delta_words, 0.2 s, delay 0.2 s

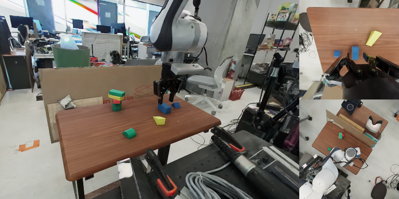R 96 267 619, 0 100 0, -83 0 -56, 58. Camera 319, 4 40 92, 100 -9 0

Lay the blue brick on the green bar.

R left 1 down 20 away 2 tipaway 0 open 1
